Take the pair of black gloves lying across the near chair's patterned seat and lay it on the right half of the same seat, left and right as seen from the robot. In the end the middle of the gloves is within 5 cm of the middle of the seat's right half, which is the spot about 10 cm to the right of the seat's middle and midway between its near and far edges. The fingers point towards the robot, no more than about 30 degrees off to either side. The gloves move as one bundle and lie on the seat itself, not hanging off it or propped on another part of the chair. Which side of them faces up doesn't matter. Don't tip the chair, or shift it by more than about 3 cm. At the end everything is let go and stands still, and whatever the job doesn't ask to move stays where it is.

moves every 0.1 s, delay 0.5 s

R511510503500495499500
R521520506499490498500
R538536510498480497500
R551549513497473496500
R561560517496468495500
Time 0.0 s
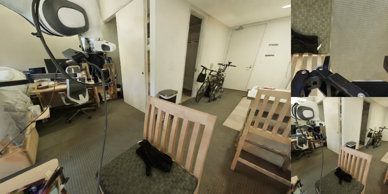C520 R448534375492598521425481563087e395450258

R566564521496465495500
R567566524496463495500
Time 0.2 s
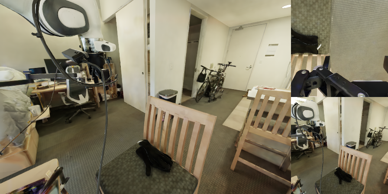C520 R449535376492598521423481561087e396449259

R567567525496462494500
R565569525496461494500
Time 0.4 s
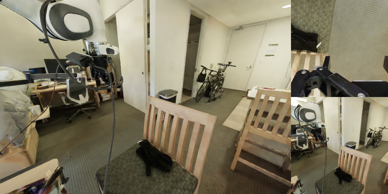C520 R454541376492598519416483552087e400448263

R564570524496461494500
R562572523496461494500
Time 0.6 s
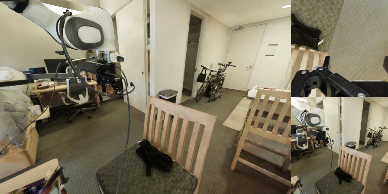C520 R462550377491598516408486538087e406448271

R561573523496461494500
R557576522497461494500
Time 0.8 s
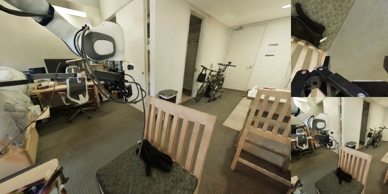C520 R471560380491599513403488520087e414449280

R554578521497462494500
R547578519497463494500
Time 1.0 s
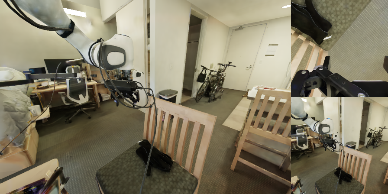C520 R478571382492599510400491502087e421451289

R541576518498465494500
R532568517499472495500
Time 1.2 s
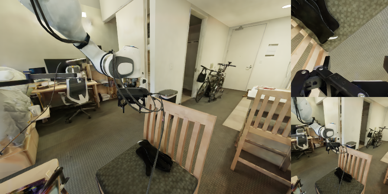C520 R486581384493600506402494483087e429455298

R525561515499479497500
R519549513500487498500
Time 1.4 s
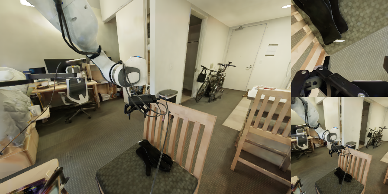C520 R493592386494600503406496465087e436461305

R515539512501492498500
R512523510501495498500
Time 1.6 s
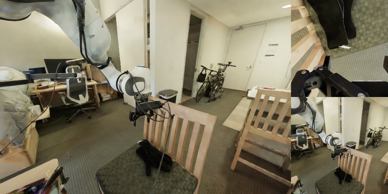C520 R498604387497600501414498449087e442467312

R510511509501497499500
R509503508
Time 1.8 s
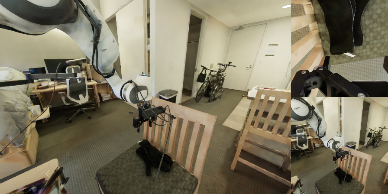C520 R501614388498600499420498440087e446473316

R508499507
R507499506
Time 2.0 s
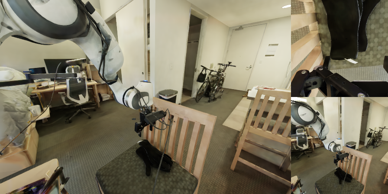C520 R502621388499600499423498437087e449478319

R506500504
R505500503
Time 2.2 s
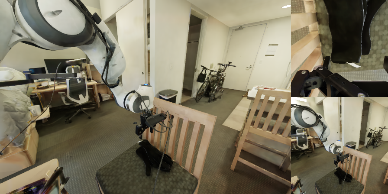C520 R502624389499600499423498436087e450480320

R504501502
R502502501
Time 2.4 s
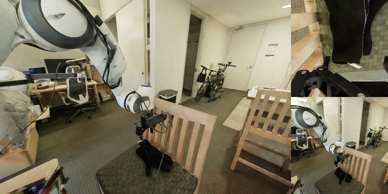C520 R503624389499600499423499436087e450480321

hold
hold
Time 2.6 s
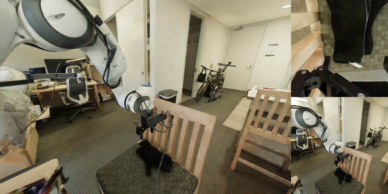C520 R504623390499600500424499435087e451480321

hold
hold
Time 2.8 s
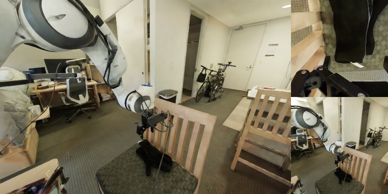C520 R504623390500600500424500435087e451481321

hold
hold
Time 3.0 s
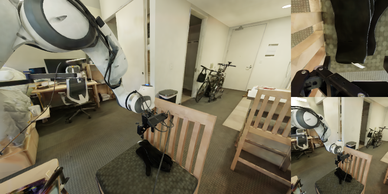C520 R505624391500600500424500435087e451481321

hold
hold
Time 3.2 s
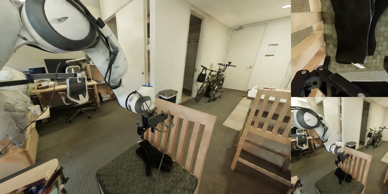C520 R505624391499600500424500435087e451481321

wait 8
R500510499
R501522498
R501537498
R503548499
R505543502
R507541504
R508536505
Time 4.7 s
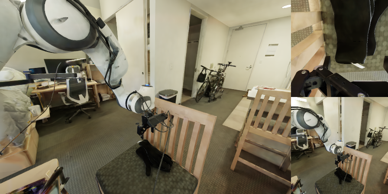C520 R504625390499600500424499435087e452482321

R508531505502500498500
R508528505502500498500
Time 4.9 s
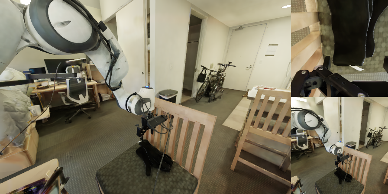C520 R503629389498600499424498435087e453484322

R508524505
R507521505
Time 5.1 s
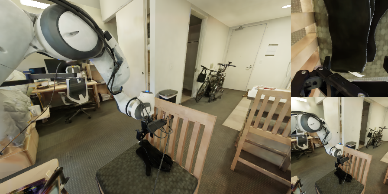C520 R503635389498600498424497435087e454488324

R507519504
R507515504
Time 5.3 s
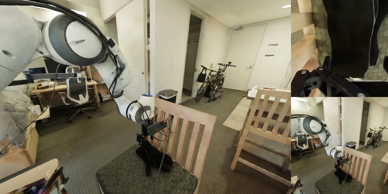C520 R503639389498600498425497434087e455491325

R507515504
R506515504
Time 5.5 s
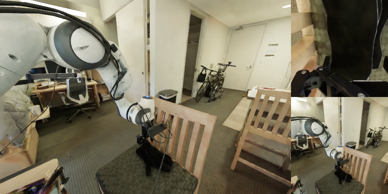C520 R503642389498600498425497434087e456493326

R506516503
R506515503
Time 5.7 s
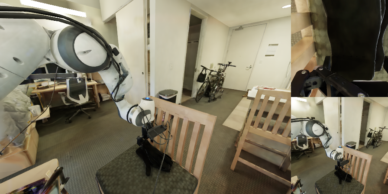C520 R503644389498600498425497434087e457495326

R506512503
R506510503
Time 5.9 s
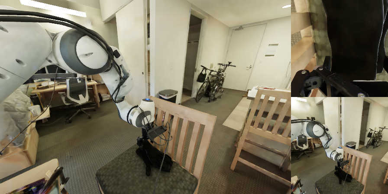C520 R503646389498600498425497434087e457496327

R506508503
R506507503
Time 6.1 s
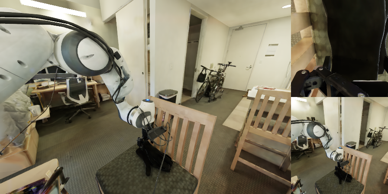C520 R503647389498600499425497434087e457497327

R505506502
R503505501
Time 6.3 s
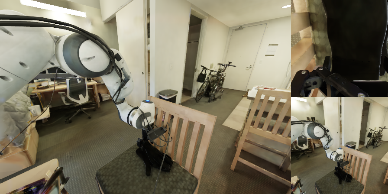C520 R503648389498600499425497434087e458497327

R502503500
hold
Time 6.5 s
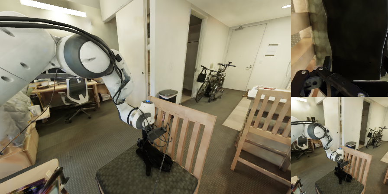C520 R504648389498600499425498434087e458498328

hold
hold
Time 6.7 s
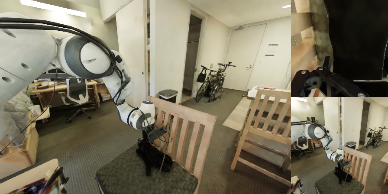C520 R504649390499600500425499434087e458499328

hold
R500500500500500500460
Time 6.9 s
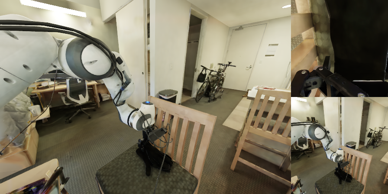C520 R505650390499600500425500434087e458499328

R500500500500500500460
R499500500500500500460
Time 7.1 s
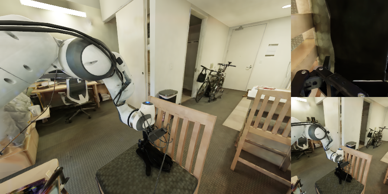C520 R505650390499600500425500434087e458499328

R498501498499500500460
R497502497499500500460
R497502497499500500460
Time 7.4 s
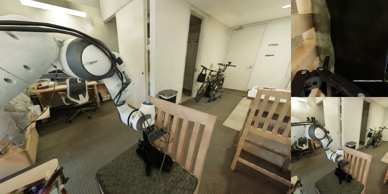C520 R505650390499600500425500434085e458499328

R497502497499500500460
R497502497
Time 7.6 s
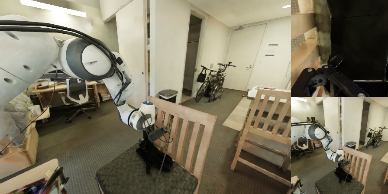C520 R506649391500600501425500434075e458499328

R497501497
R497501497
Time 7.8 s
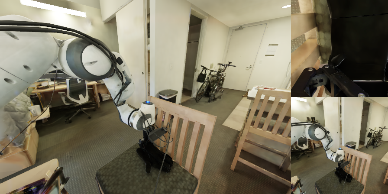C520 R506649391500600501425500434075e458499328

R497501497
R497501497
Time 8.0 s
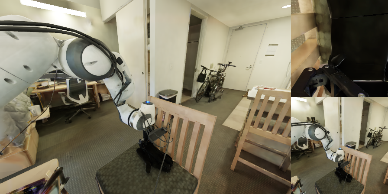C520 R506650391500600500425500434075e458499328

R497501497
R497501497
R497501497
R497501497
R497501497
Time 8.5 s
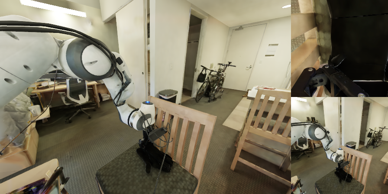C520 R506650391500600500425500434075e458499328

R497501497
R497501497
R497495497
R497489497
R498483493500504501490
R499476489500507501490
R502472478500514501490
R504468469500521501490
R508469459501529501490
R510472454502535500490
R511475450502539500490
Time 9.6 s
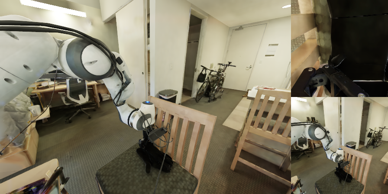C520 R506649390500600500424500435075e458499328

R511478450503541500490
R513480452503542500490
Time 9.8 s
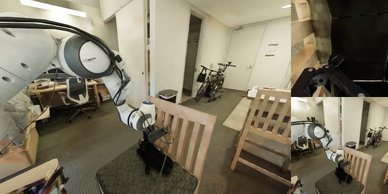C520 R507648386500600498419499442075e458497327

R514480454503542500490
R517480457503542500490
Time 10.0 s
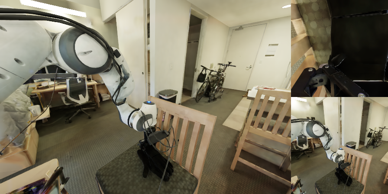C520 R509646379500600498411499455075e458494325

R519480459503542500490
R521480462503543500490
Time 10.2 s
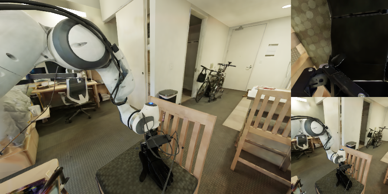C520 R512646371501600497403500474075e458492323

R522481464503543500490
R523484467504541500490
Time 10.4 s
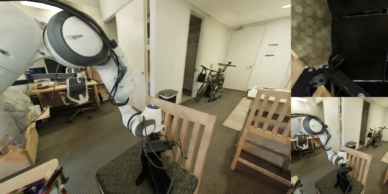C520 R515645363501600497400500494075e459490322

R523487470504540500490
R522492475504536500490
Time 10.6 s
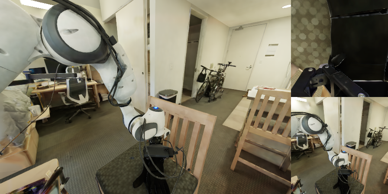C520 R518645356501600497401501515075e459489320

R520497479503532501490
R516503487503525501490
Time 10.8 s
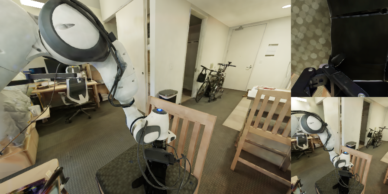C520 R522644350501600497407502536075e460489319

R513508494503520501490
R510511501503513501490
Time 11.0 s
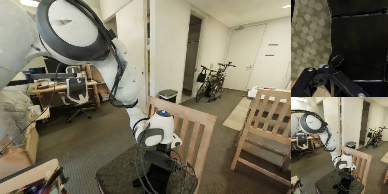C520 R526644344501600497415502553075e461489318

R508512506503509501490
R507509508503506501490
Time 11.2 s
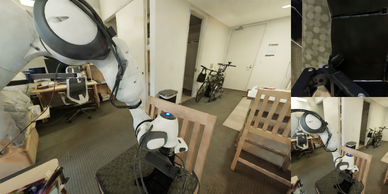C520 R529644339501600497426503567075e462489317

R506506509504504501490
R506502510504503500490
